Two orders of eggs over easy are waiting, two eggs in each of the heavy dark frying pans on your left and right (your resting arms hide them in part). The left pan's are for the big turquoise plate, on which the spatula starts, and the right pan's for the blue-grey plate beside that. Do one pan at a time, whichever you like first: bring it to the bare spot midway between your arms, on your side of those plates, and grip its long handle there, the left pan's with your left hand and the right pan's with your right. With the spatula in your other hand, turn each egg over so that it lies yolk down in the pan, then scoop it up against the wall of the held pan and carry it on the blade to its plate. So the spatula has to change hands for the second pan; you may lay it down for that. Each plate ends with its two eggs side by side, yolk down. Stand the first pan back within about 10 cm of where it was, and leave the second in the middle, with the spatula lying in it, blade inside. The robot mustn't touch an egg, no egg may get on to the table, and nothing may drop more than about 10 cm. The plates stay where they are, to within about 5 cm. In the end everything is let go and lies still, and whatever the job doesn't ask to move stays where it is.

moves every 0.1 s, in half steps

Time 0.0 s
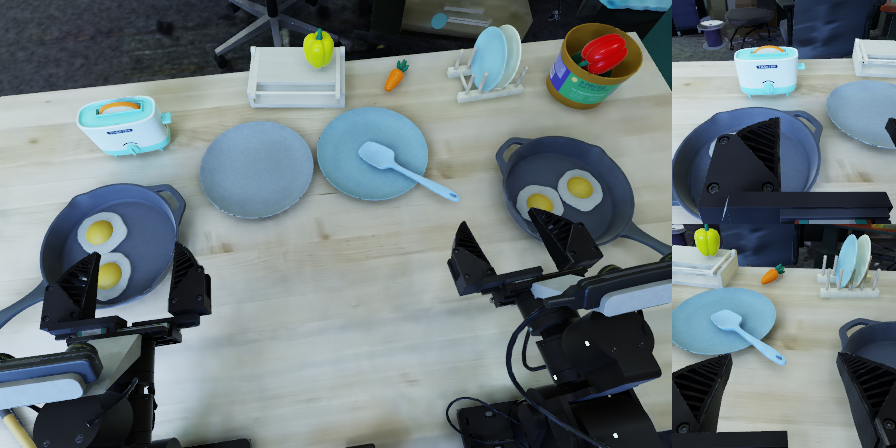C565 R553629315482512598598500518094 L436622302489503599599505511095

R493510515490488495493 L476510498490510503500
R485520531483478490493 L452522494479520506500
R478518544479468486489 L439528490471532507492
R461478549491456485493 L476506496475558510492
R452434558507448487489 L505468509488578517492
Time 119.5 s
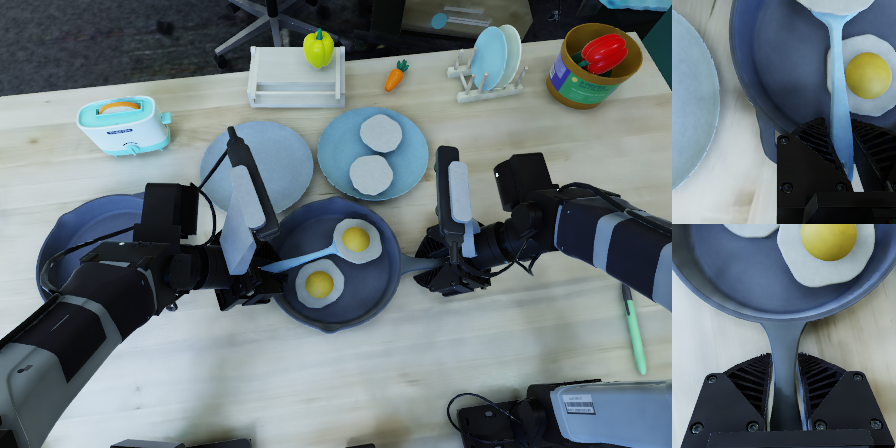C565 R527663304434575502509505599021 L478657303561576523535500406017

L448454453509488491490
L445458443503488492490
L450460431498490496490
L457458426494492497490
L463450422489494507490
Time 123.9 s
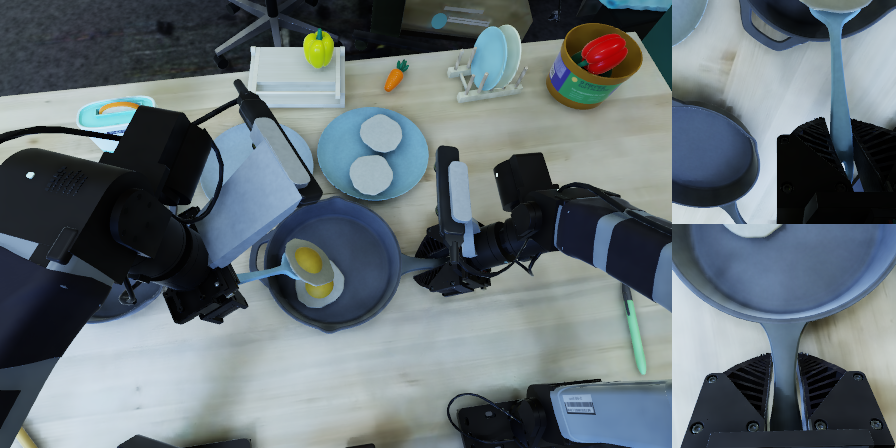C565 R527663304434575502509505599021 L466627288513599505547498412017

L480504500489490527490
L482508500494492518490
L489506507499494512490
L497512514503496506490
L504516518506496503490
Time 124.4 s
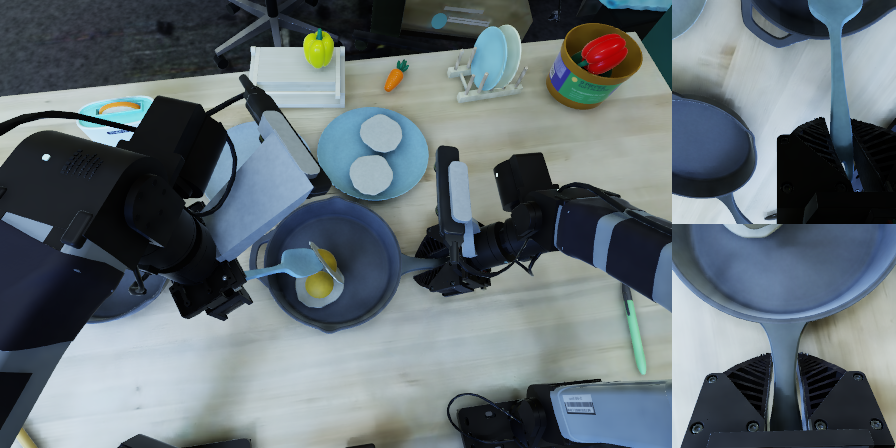C565 R527663304434575502509505599021 L467626288510599504549498413017

L508524519508498497490
L512528521509498495490
L512532519509498493490
L512528519511498493490
L512524519513498493490
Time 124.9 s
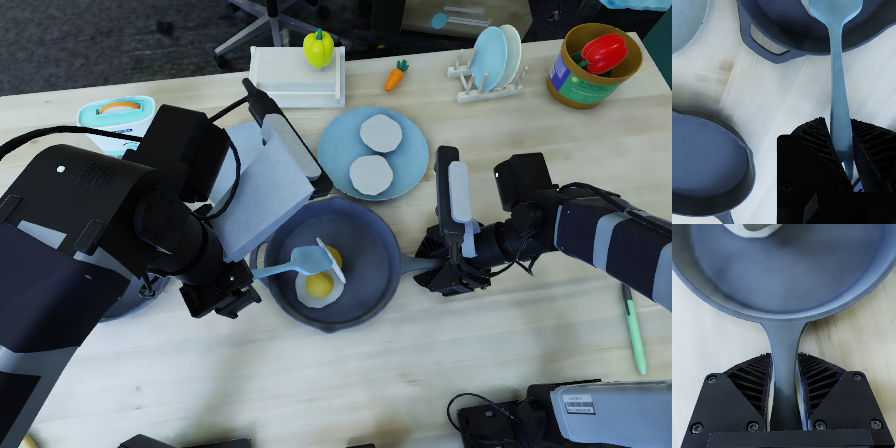C565 R527663304434575502509505599021 L469629289516599506549497413017

L512524519513498493490
L510524521513498493490
L506520519508496497490
L503516516506496499490
L499514516506496501490
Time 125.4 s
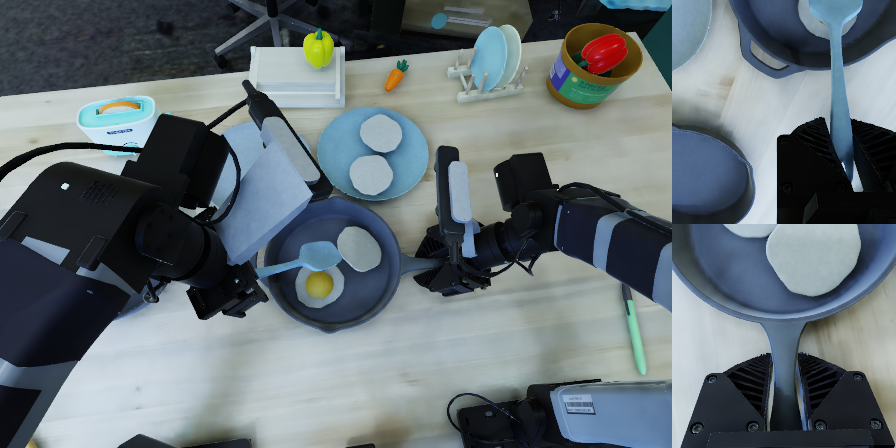C565 R527663304434575502509505599021 L472631290521597509548498413017

L497514514506496503490
L495514512504496502490
L493516509504496504490
L493512507504496504490
L493508507
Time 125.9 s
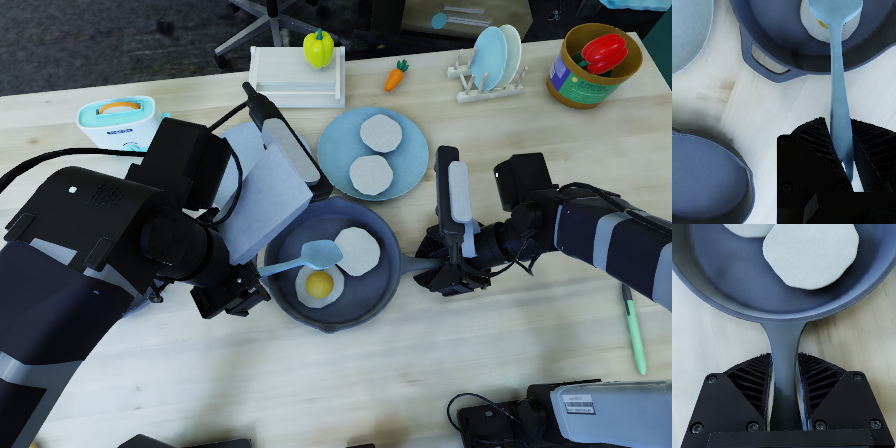C565 R527663304434575502509505599021 L472632291521597510549498413017

L493502507
L491500505
L492502503
L494502499
L496502500
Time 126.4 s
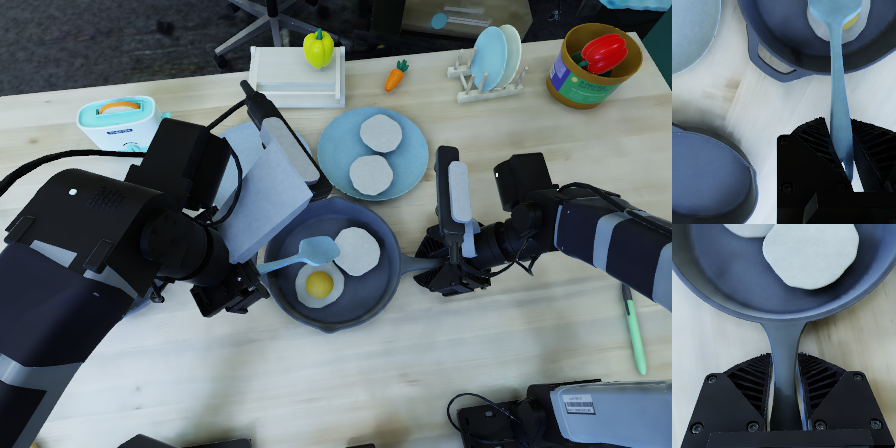C565 R527663304434575502509505599021 L471632292520597512550501414017

hold
hold
hold
hold
L487508515498516498490
L471516531500532496490
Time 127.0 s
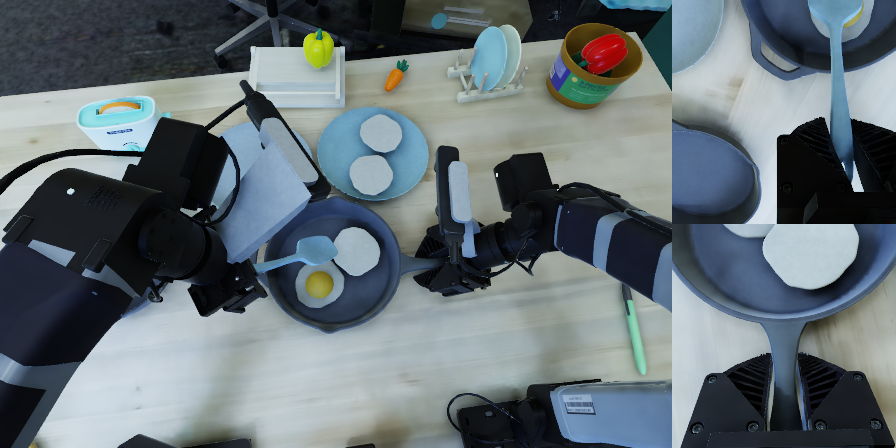C565 R527663304434575502509505599021 L469633293519597512549502413017

L462524545499546494490
L471528554499556490490
L484522559501564486490
L494512566506568482490
L498510568508566481490
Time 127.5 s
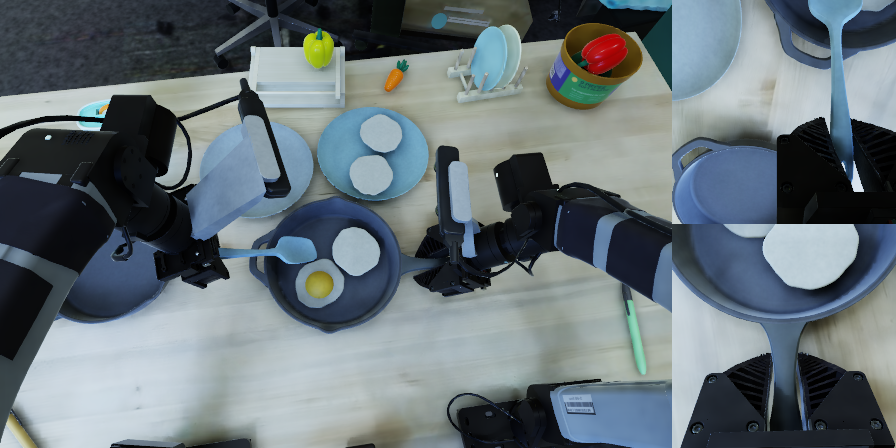C565 R527663304434575502509505599021 L459639302522597504524498403017

L500514564506564480490
L508526545504552482490
L515534532501542484490
L521542514501528486490
L524550506499518486490
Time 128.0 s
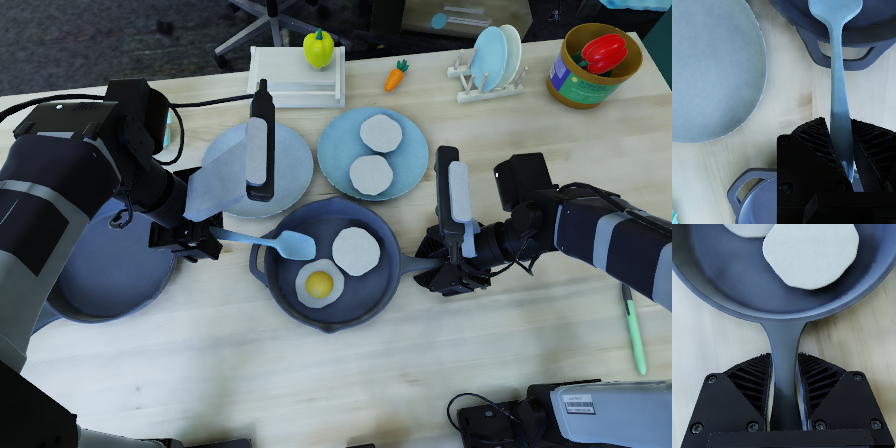C565 R527663304434575502509505599021 L457645310526597502500502400017

L530542501497510486490
L539532496493506485490
L546518498493506485490
L551516493491504485490
L553518489489502485490
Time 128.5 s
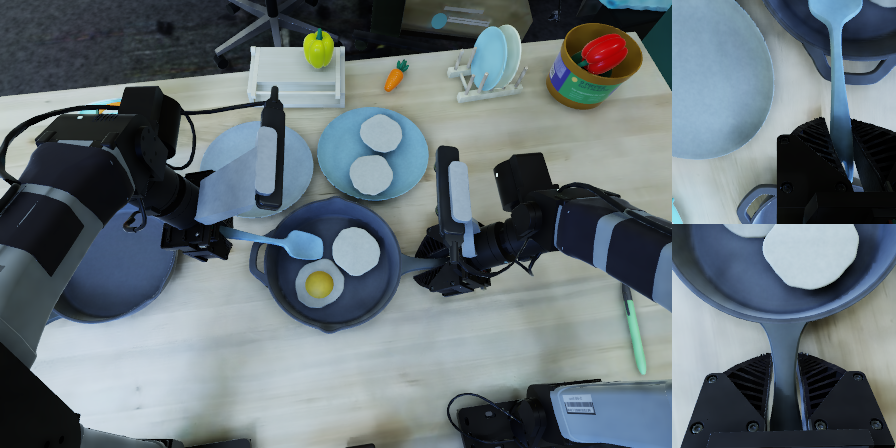C565 R527663304434575502509505599021 L460648312527596504497505400017

L553518487487500485490
L551518487487500485490
L552516485487500485490
L550518485487500485490
L546518484487500487490
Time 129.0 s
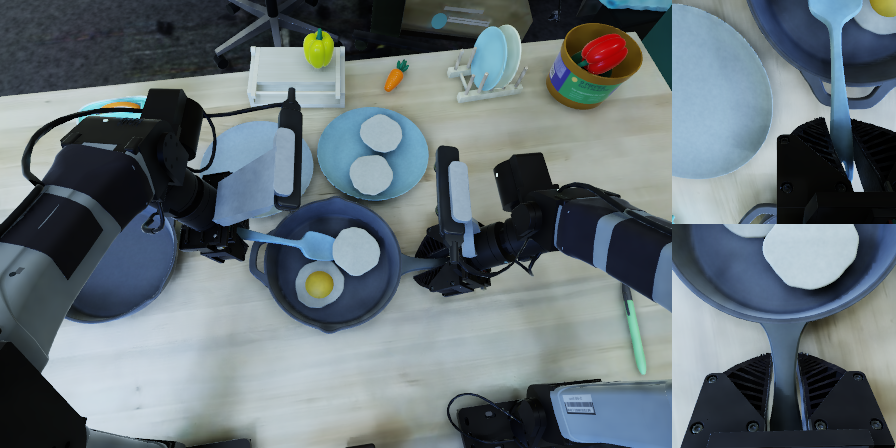C565 R527663304434575502509505599021 L466648311529596504496505400017

L543516486487500487490
L541514488487500487490
L540516486487500487490
L540516486487500487490
L537516487487500487490
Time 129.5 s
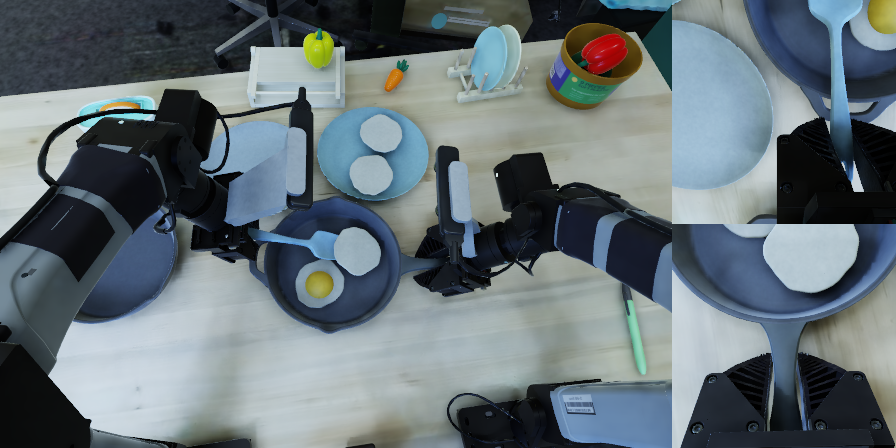C565 R527663304434575502509505599021 L469649311530595504497505400017

L532516485487500487490
L528516484487500487490
L524514484487502489490
L524514484487502489490
L523514486487502489490
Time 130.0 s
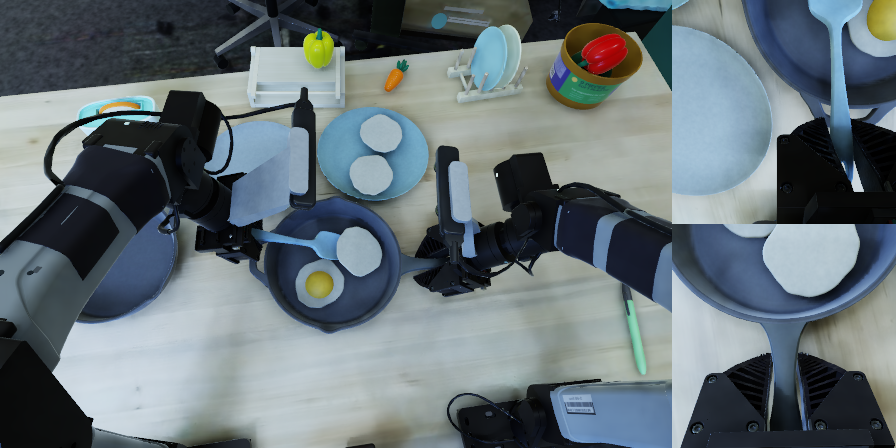C565 R527663304434575502509505599021 L471650311532595503497504400017

L519510486489502491490
L515504489493502493490
L509500495
L504498496
hold
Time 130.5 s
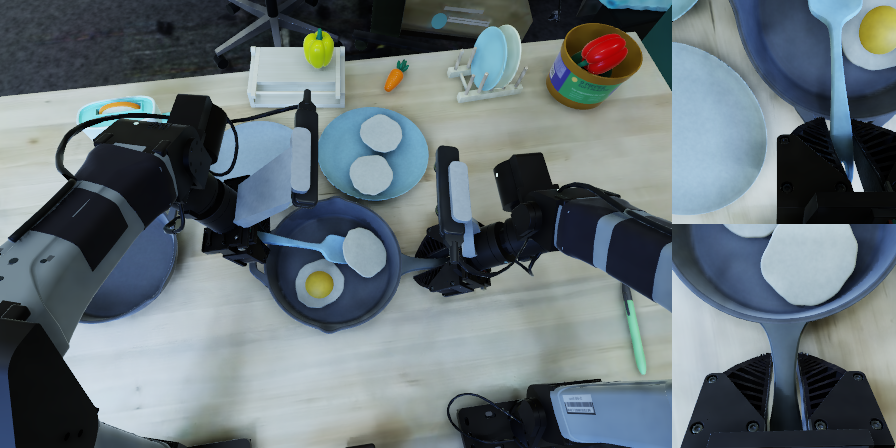C565 R527663304434575502509505599021 L473651310536593499497501400017

hold
hold
hold
hold
hold
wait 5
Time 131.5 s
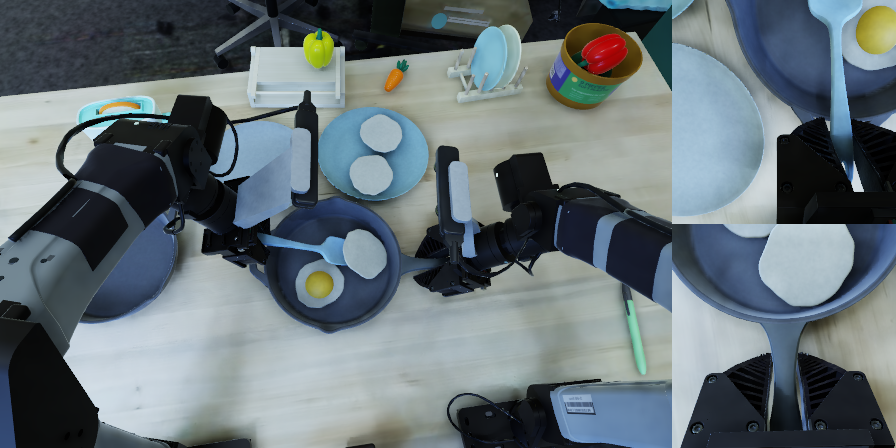C565 R527663304434575502509505599021 L473651310536593499497500400017

hold
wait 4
L508504501
L516508501
L524510502
L528510503500498498490
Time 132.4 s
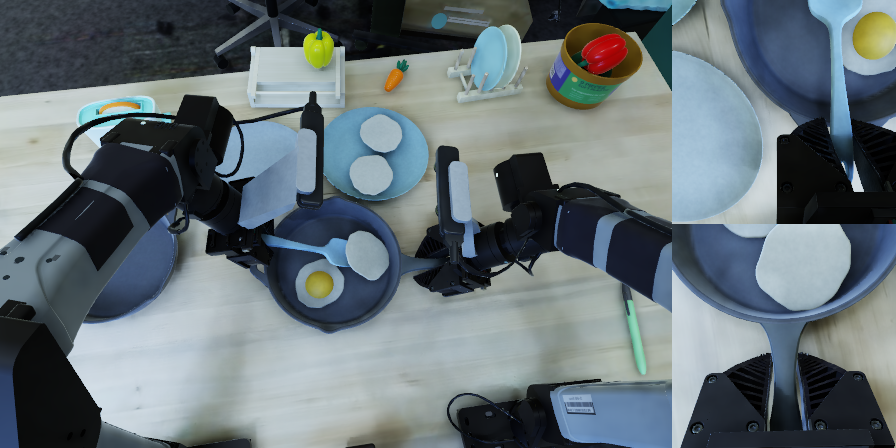C565 R527663304434575502509505599021 L475651309535593497496499400017

L530510507
L529510509504498496490
L533510511505498494490
L535510511505498494490
L537512511505498494490
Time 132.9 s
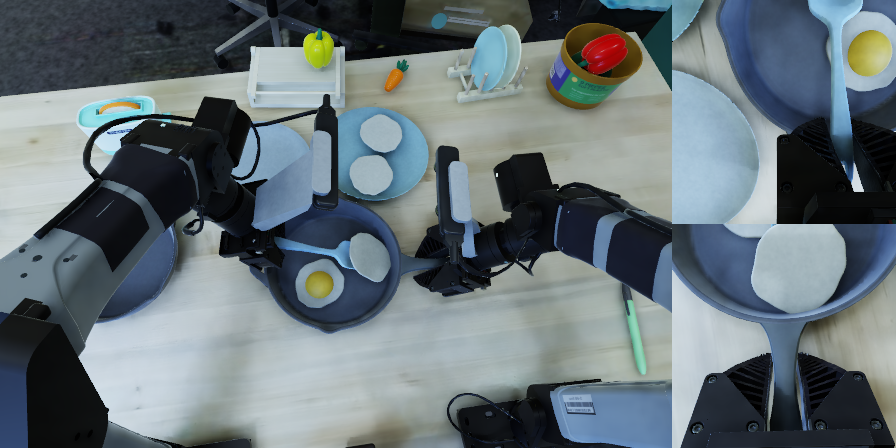C565 R527663304434575502509505599021 L479651308536593496496498400017

L539512512505498492490
L527518511505498486490
L517524510504496478490
L509524507503496472490
L505518507503498466490
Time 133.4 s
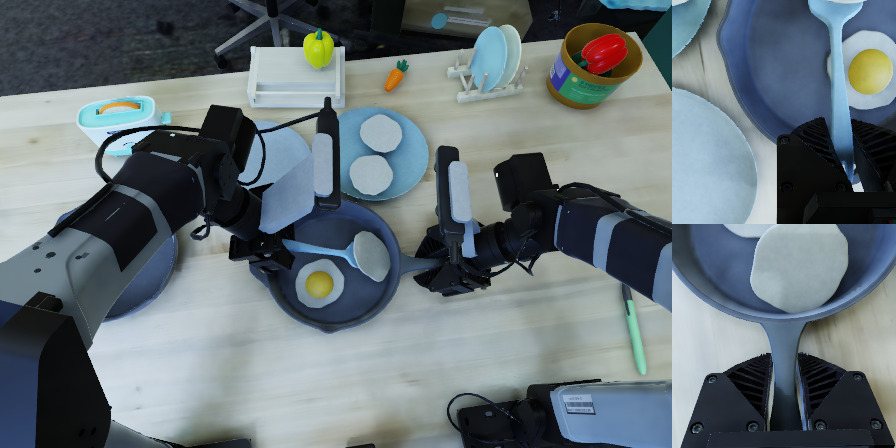C565 R527663304434575502509505599021 L482654308543590496497497400017

L505512509505500464490
L509508509507502463490
L510504505506504462490
L506498503506504460490
L502490502506504458490
